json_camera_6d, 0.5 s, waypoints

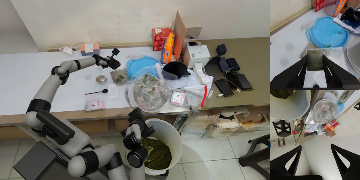R 56 140 826, 44 -19 88, -58 -80 12, 89. L -138 -204 1320, 45 -2 89, 77 52 -38, 43. Camera 1140, 0 -58 -81
{"right": {"position": [0.056, 0.140, 0.826], "rotation": [-0.684, 0.563, 0.464, -0.582, -0.805, 0.119], "gripper": 0.089}, "left": {"position": [-0.138, -0.204, 1.320], "rotation": [0.453, -0.856, -0.251, 0.768, 0.517, -0.379], "gripper": 0.043}}

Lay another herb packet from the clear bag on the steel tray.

{"right": {"position": [0.056, 0.140, 0.826], "rotation": [-0.684, 0.563, 0.464, -0.582, -0.805, 0.119], "gripper": 0.089}, "left": {"position": [-0.162, -0.164, 1.415], "rotation": [0.401, -0.888, -0.227, 0.826, 0.457, -0.330], "gripper": 0.023}}
